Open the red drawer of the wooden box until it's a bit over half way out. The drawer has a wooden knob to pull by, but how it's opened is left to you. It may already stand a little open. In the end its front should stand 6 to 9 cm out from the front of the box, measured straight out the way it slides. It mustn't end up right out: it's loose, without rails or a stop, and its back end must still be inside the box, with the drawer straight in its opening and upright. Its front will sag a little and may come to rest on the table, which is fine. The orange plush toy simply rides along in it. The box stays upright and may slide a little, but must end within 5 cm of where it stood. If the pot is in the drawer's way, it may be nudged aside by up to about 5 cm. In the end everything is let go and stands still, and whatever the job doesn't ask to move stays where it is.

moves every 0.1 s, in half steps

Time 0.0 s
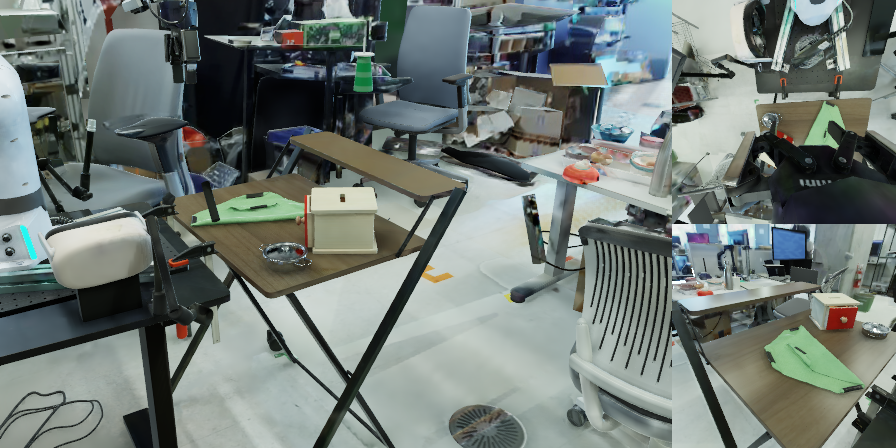C524 R420567577503599484451516586089e314483528

R516514503502504498500
R532528505505506494500
R551546509507512493500
R566560508507516491500
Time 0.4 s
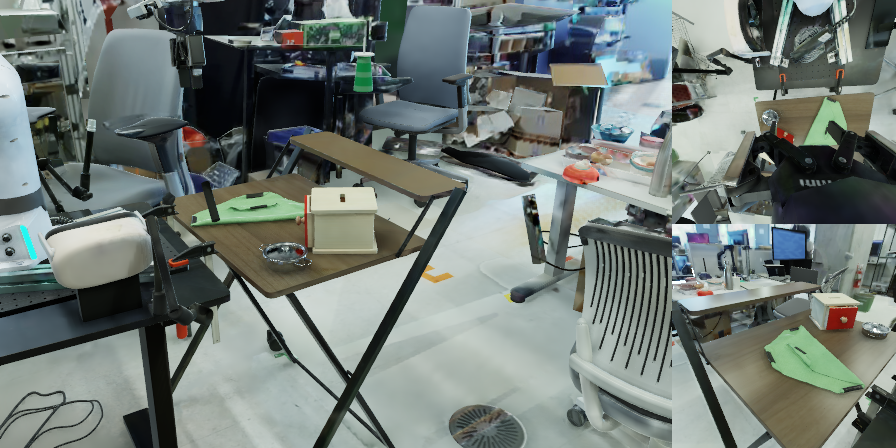C524 R422569578505599485452515587089e316483529

R570564508507518491500
R574568509507518491500
R576568509507518491500
R574564507507518489500
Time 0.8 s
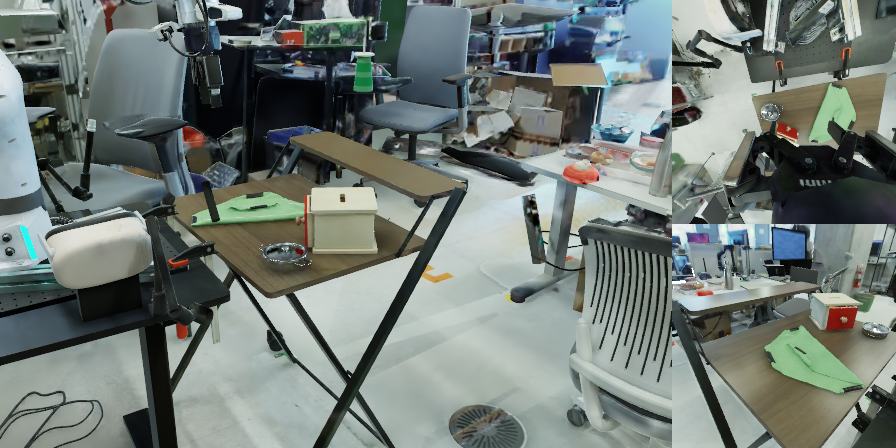C524 R434580580509599490461513591089e325480534

R574566505507518489500
R574566505507520489500
R570564504507518489500
R570566506507518489500
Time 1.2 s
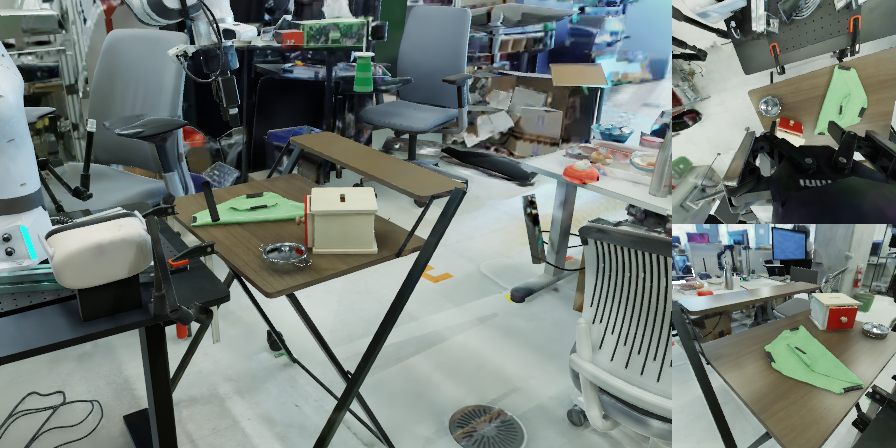C524 R442589582513599493469511594089e334479537

R572570506507518489500
R570568506507518489500
R570570504507518489500
R572572504507518489500
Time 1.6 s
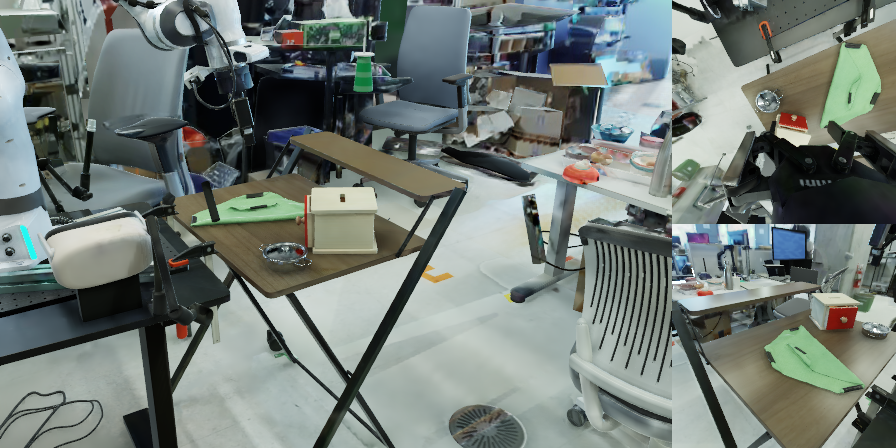C524 R452600583519598497478508597089e346480542

R570568506507518489500
R572570506507518489500
R572572506507518489500
R570572506507518491500
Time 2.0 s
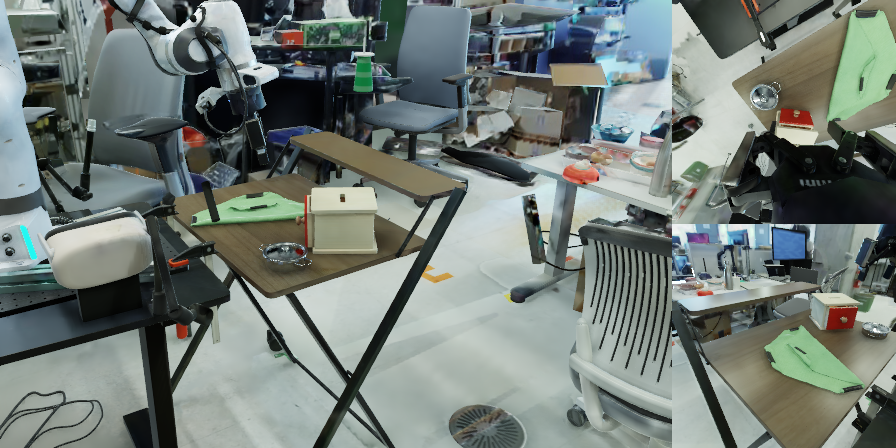C524 R460611584524597499486504599089e357482546

R554552505505512492500
R548546504505510494500
R542538504503510492500
R540534502503510492500
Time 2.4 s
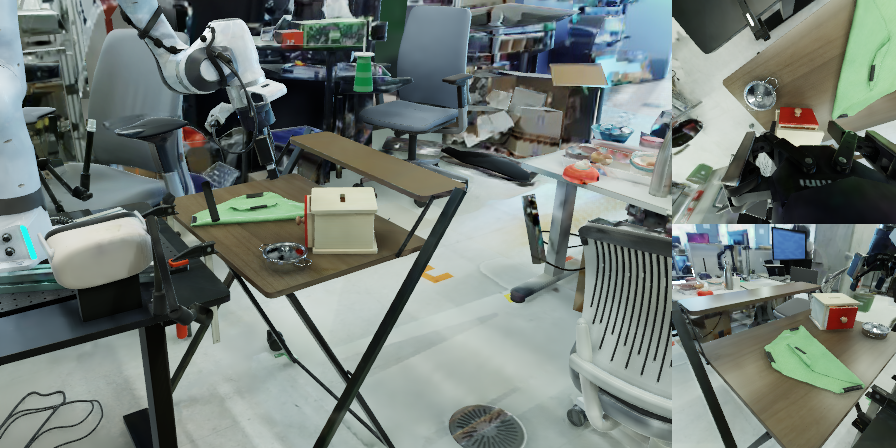C524 R466619585527596500491502600089e366485548

R534530501503510494500
R530526501503508494500
R526516502502506496500
R522514502502504496500
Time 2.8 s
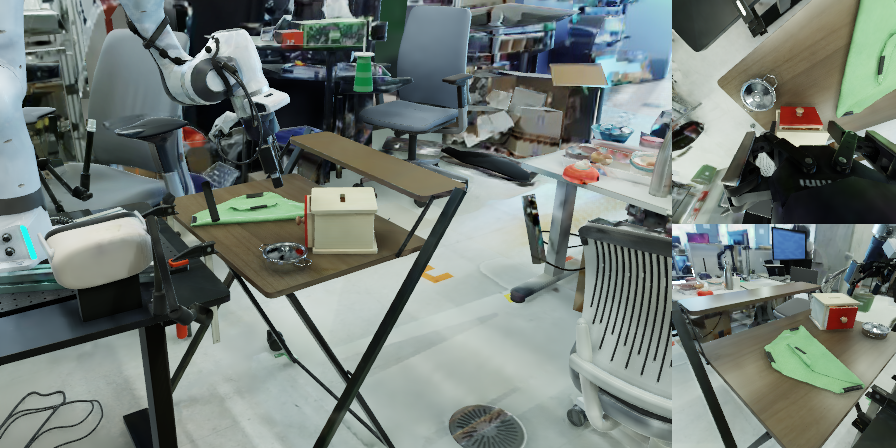C524 R468623585528596500495501600089e371487549

R520512504500504496500
R520514502501504494500
R520516502501506494500
R518516504502506496500
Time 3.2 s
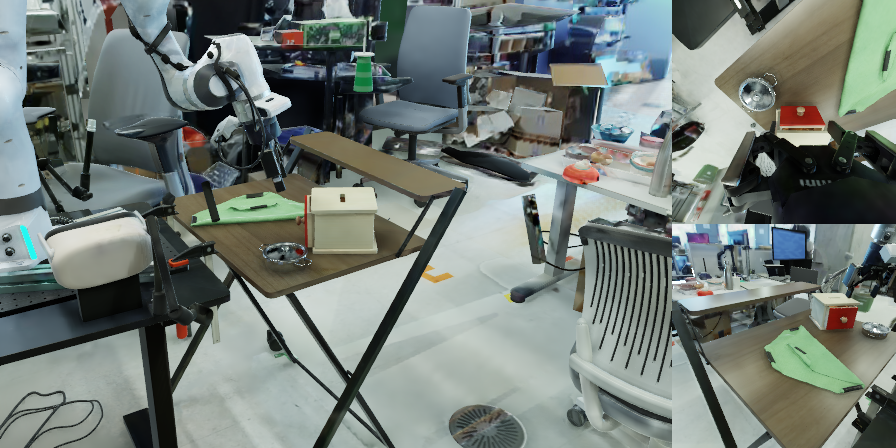C524 R470625584529596501496500600089e373488550

R516510505
R514504505
R514500505
R512498503
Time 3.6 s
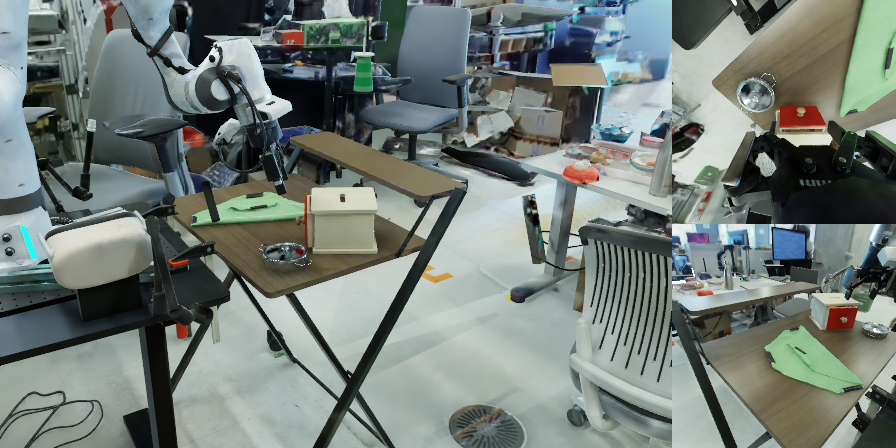C524 R470627585530596501497500600089e374489550

R510498503
R508498503
R506500503
hold
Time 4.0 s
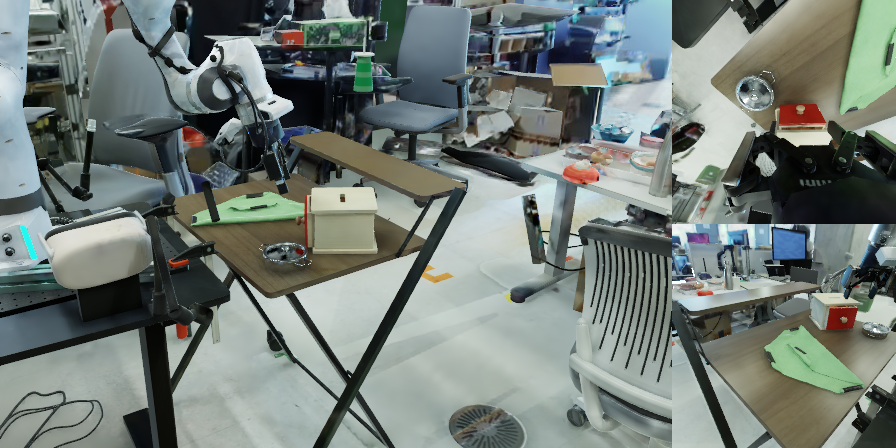C524 R471626585530595501498500600089e375489551

hold
hold
hold
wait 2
R501514510
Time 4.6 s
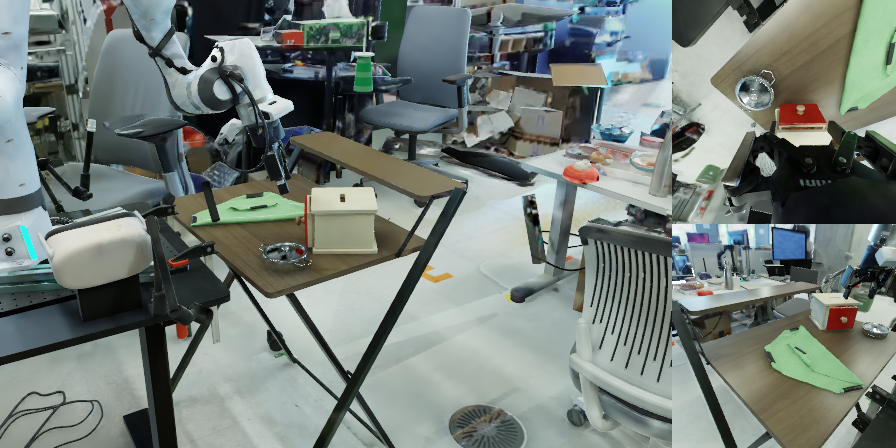C524 R472626585531595501498500600089e376489551

R506530523
R512558523
R518582520
R519570512
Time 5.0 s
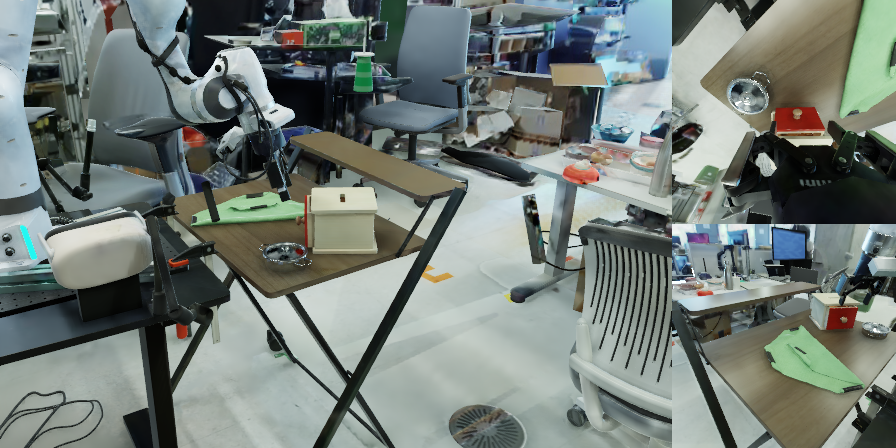C524 R472633588531595501498500600089e380493554

R524578506
R530580505
R524562504
R524558504
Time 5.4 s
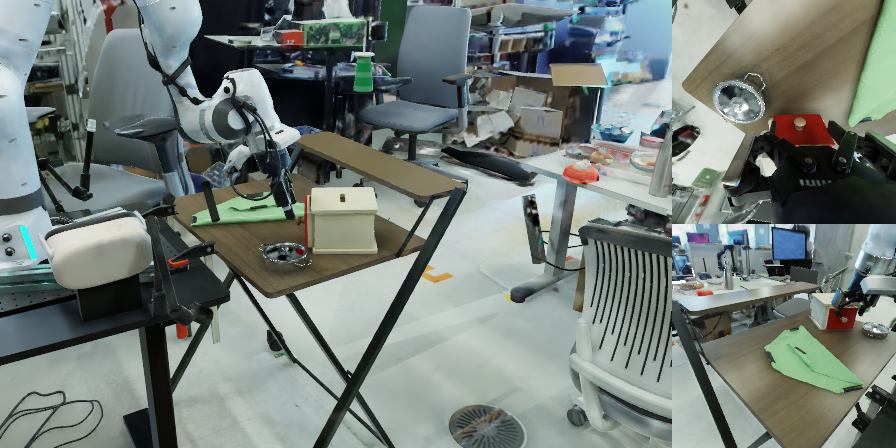C524 R475643588530595501498500600089e387499558

R522552504
R518534504
R512520501
R508508501500502498460
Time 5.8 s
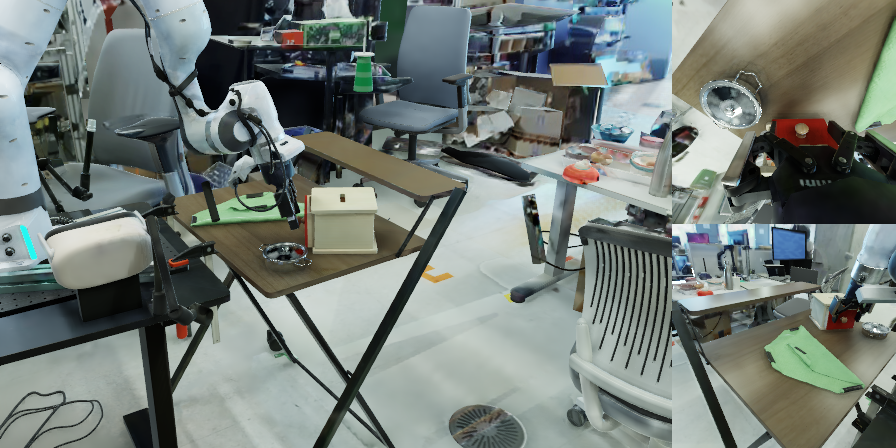C524 R477650588530595501498500600088e392504561

R504500500500502498460
R502498500500500500460
R500498502500500500460
R500498500500500500460
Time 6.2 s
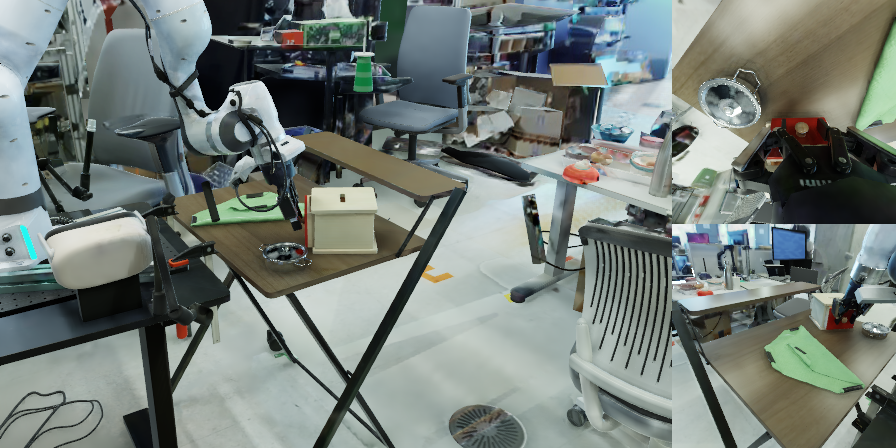C524 R478649589531595501498500600054e392504562

R498500500500500500460
R498500500500500500460
R498500500500500500460
R498500500500500500469
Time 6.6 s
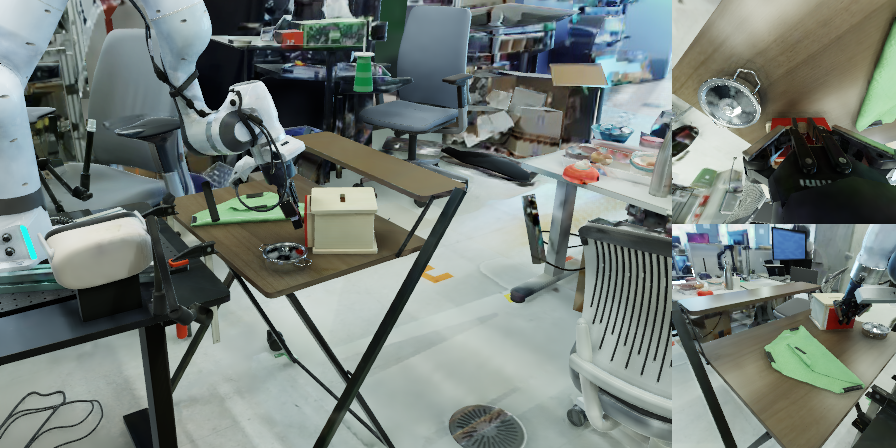C524 R478649589531595501498500600024e392504562

R498500500500500500476
R498500500500500500476
R498500500500500500476
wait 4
R488498499
R478494500
R462494499
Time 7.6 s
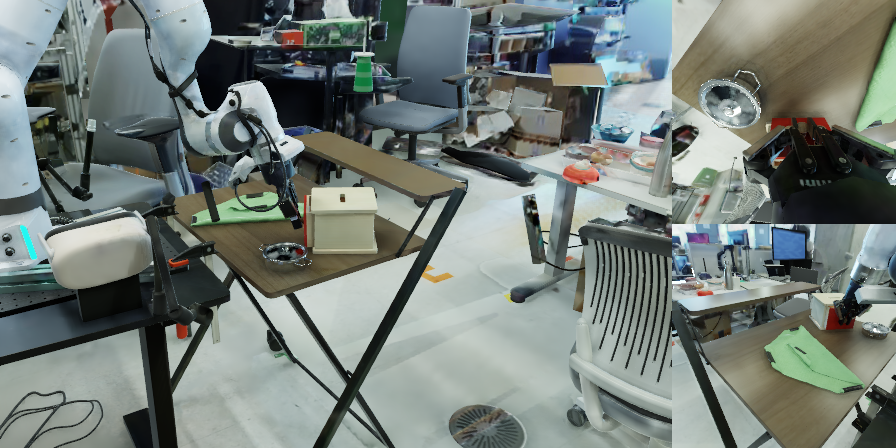C524 R477649589532595501498500600024e391504562

R450494498
R452494498
R450492498
R454492496
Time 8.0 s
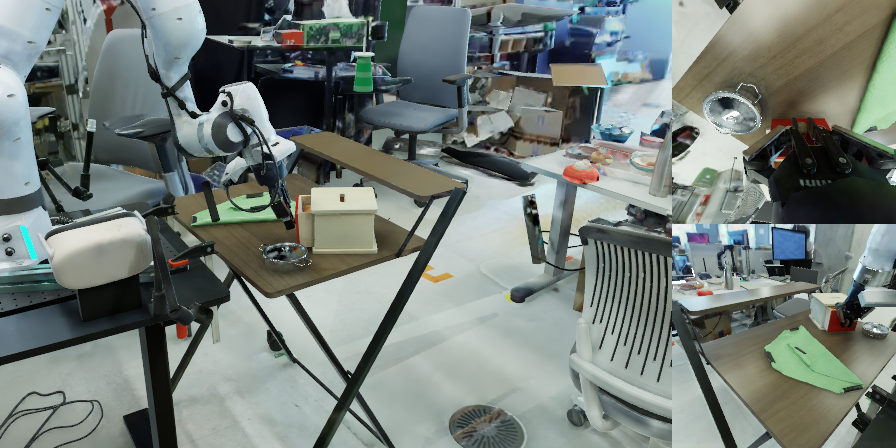C524 R472650589532595501498500600024e389503565

R456490496
R460490496
R470488495
R472486496
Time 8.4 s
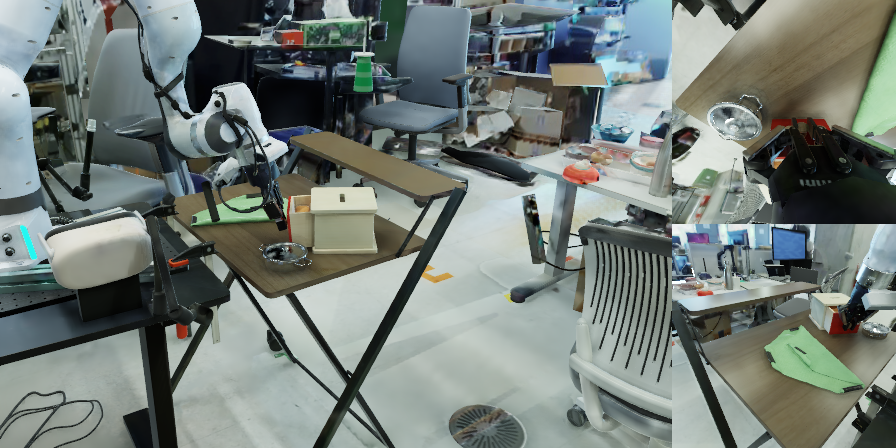C524 R468651589531595500498500600024e388502566

R474486496
R472484496
R476484496
R482484496
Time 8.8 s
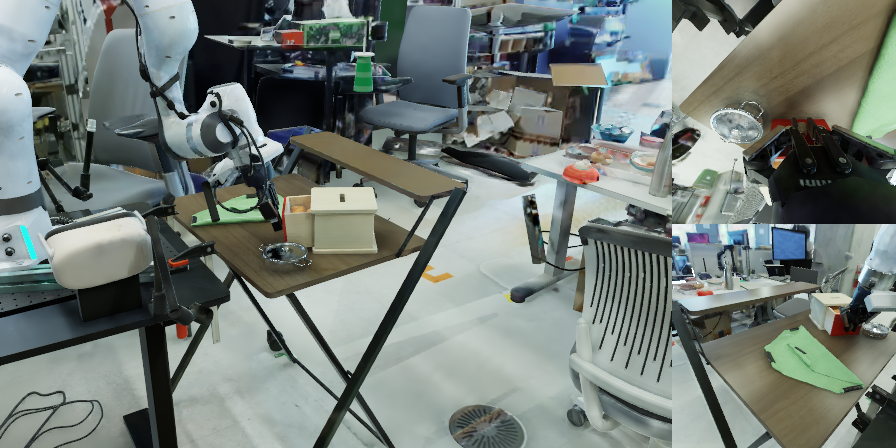C524 R466651589531595500498500600024e387501567

R488482497
R492482497
R494482497
R494482497
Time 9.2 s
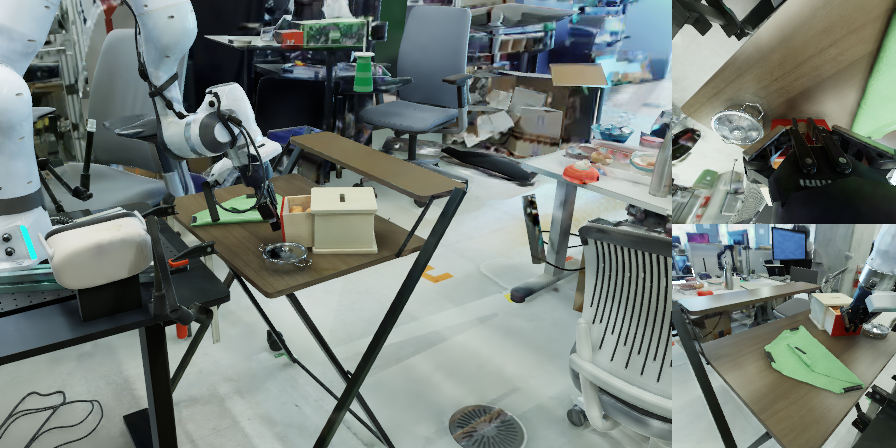C524 R465651589531595500498500600024e386501567

R496484498
R496486498
R498490498
R500494498
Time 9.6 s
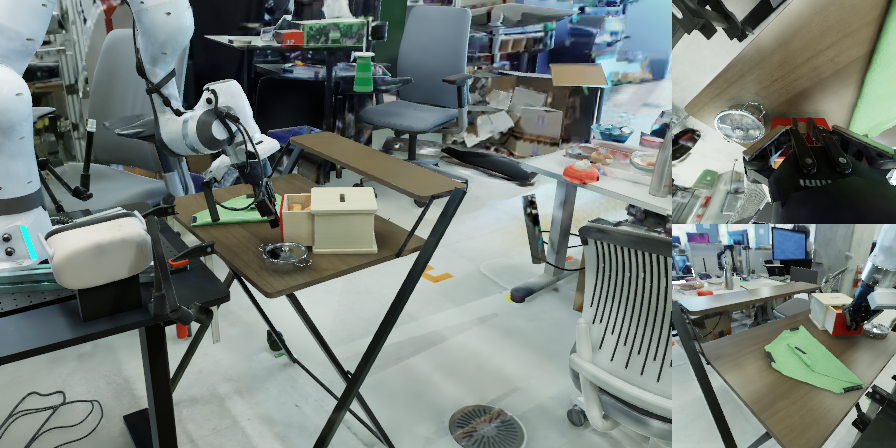C524 R464649589531595501498499600024e385499566

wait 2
R502504498
R502504498
R502504498
R502504498
R502504498
R502504498
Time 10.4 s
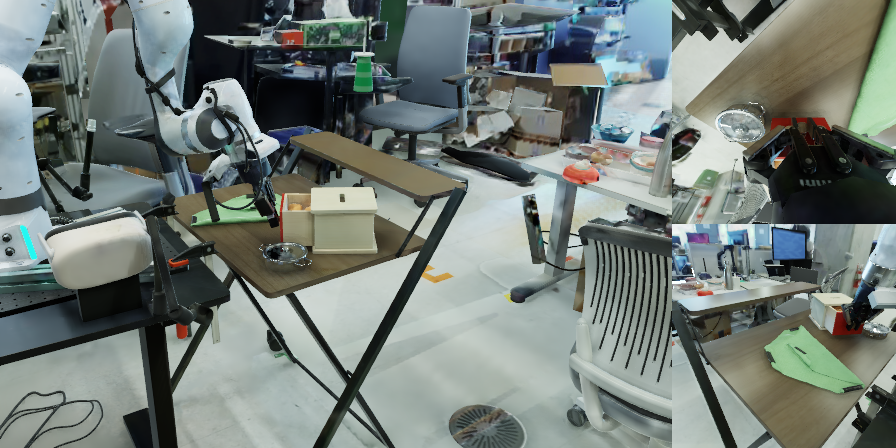C524 R464648588531595501498500600024e384499566

R504502500
R504502500
R504502500
R504502502
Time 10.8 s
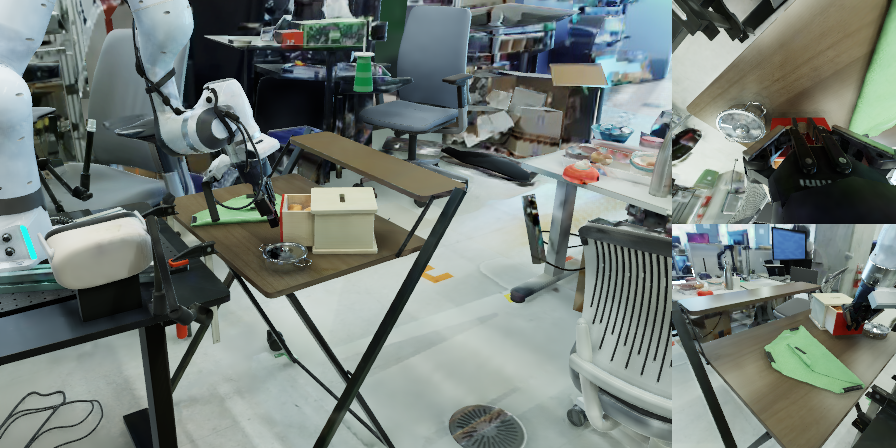C524 R464648588531595501498500600024e384499566

R504502502
R504502502
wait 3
R500504502
R500502502500500500540
R498500502500500500540
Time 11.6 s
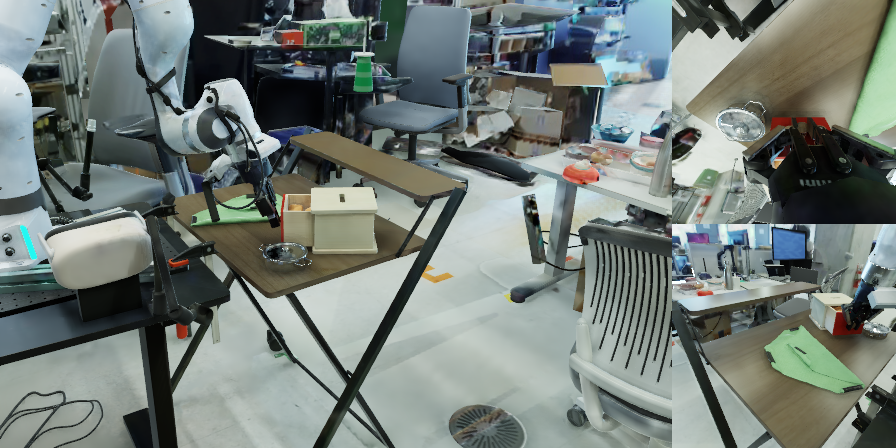C524 R464648588531595500498500600029e384499566

R496490502500500500540
R492480501500500500540
R482452500500500500540
R472426499500502502538
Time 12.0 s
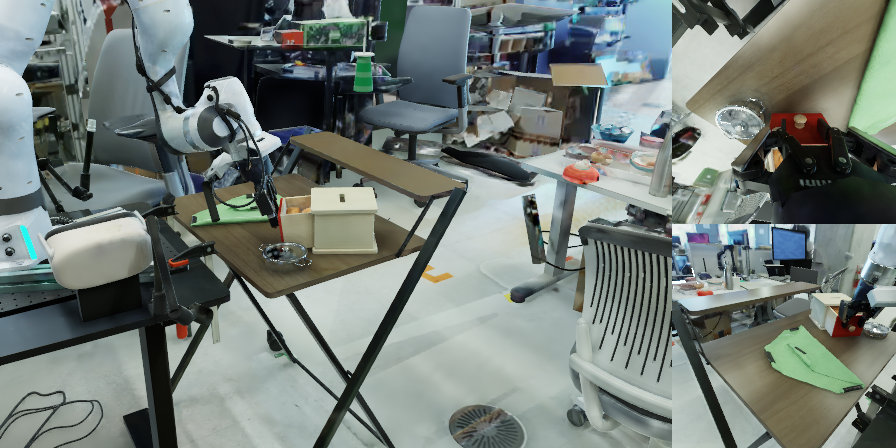C524 R465646589532595500498500600063e383498565

R458394496500502502530
R444374495502500502521
R438380494502500502513
R436396494
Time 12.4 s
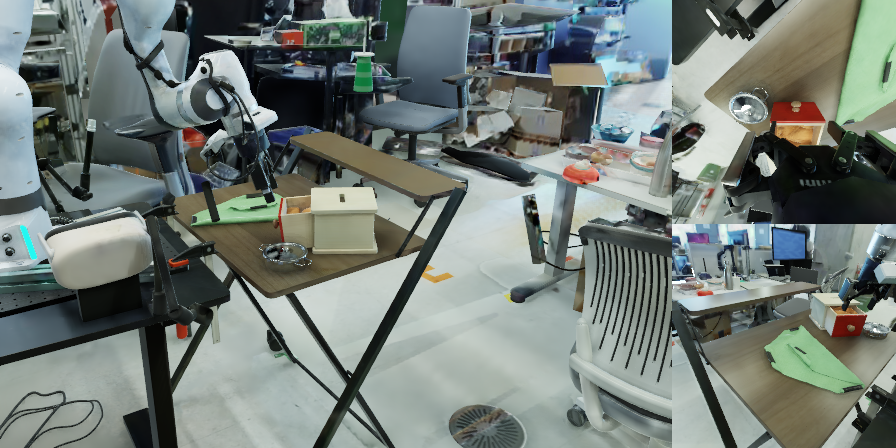C524 R463631589532595500498501600089e374490558

R444434493
R454464494
R464488495
R472498498
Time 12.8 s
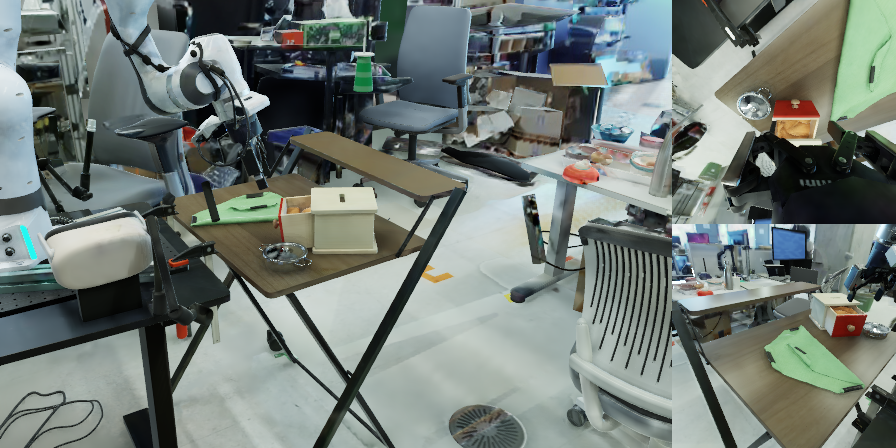C524 R459625588532595500498501600089e367486552

R476500498
R478498500
R482496500
R488494499
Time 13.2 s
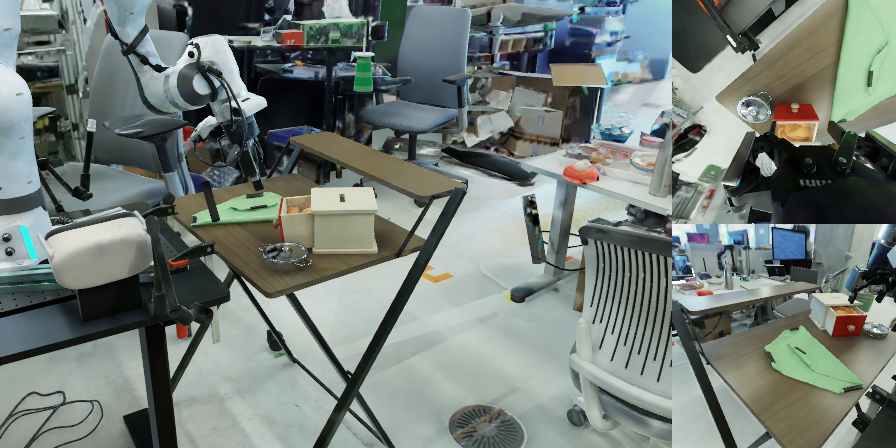C524 R457626588531595500498500600089e366485552

R494494497
R498496498
hold
hold
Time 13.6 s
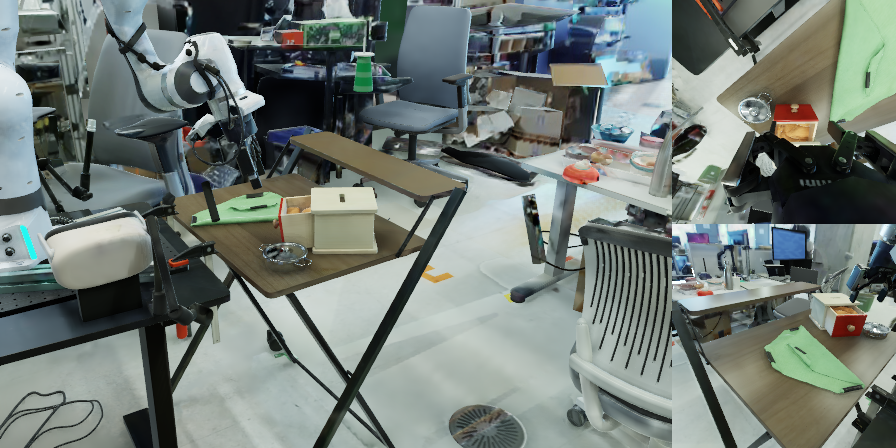C524 R456625588531595501498500600089e365485551

hold
R502502498
R502502498
R502502498
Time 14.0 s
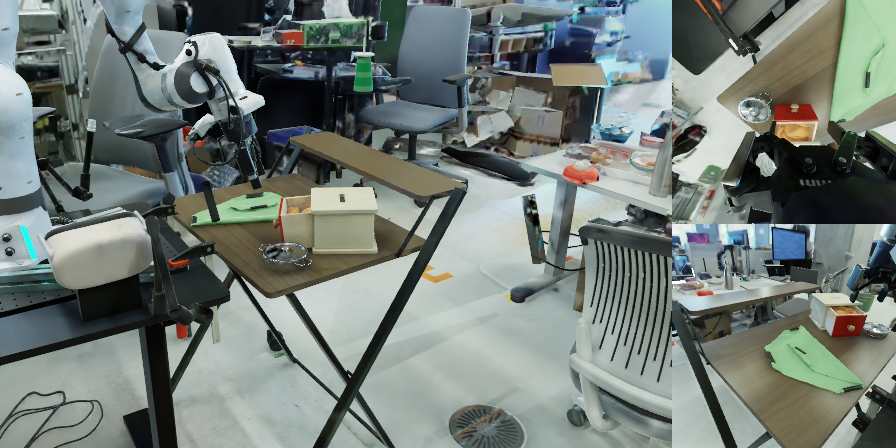C524 R456625588531595501498500600089e365485551

R502502498
hold
hold
hold
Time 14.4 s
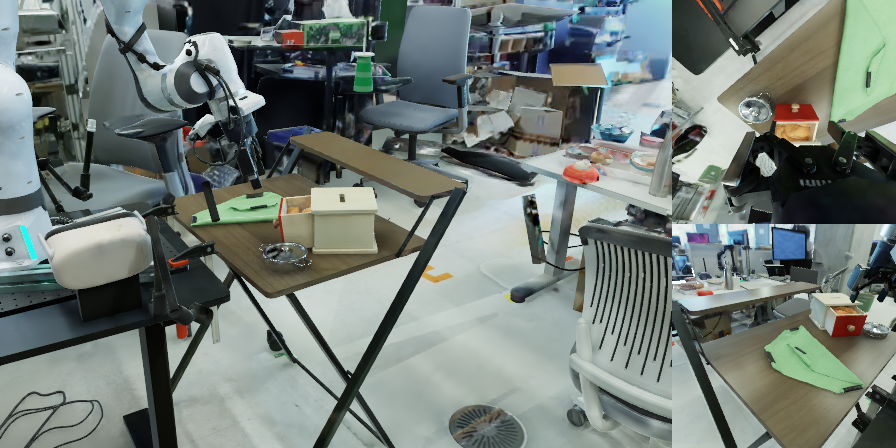C524 R456625588531595500498500600089e365485551

hold
hold
hold
hold
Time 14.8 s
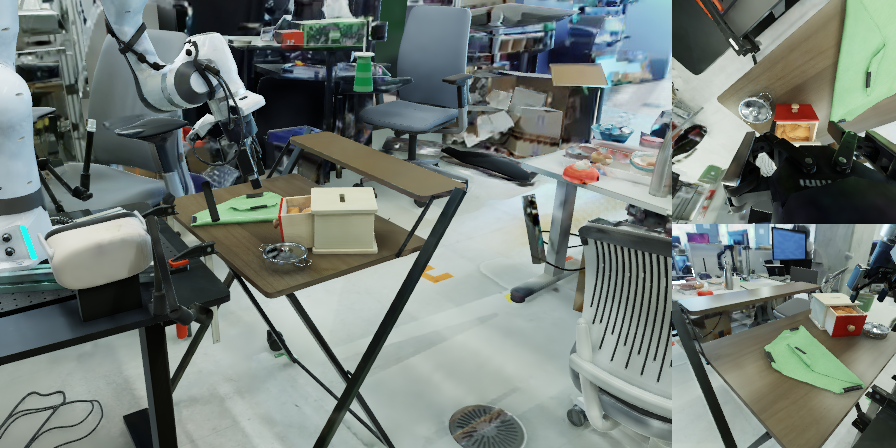C524 R456625588531595500498500600089e365485551

hold
hold
hold
hold
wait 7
done
